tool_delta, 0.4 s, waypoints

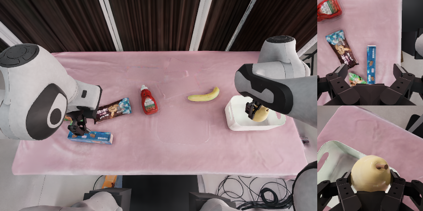R 410 687 260, 19 91 -36, -88 0 -47, 64. L -254 561 194, 0 100 -3, -7 -3 -100, 85. Camera 862, -2 92 40, 100 2 0

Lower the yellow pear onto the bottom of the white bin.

R499456499494500513460
